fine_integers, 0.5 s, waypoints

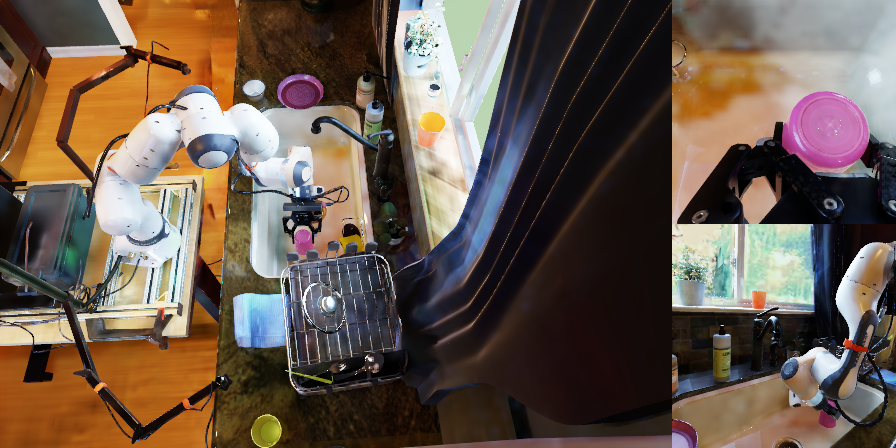R 479 32 -122, 1 -71 -71, -100 -2 0, 67. Camera 572 -623 1303, 2 45 -89, 100 -3 1
47880,3222,-12225,17746,-17470,7356,6696

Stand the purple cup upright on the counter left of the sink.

38321,4472,3941,20946,-19929,1841,2737
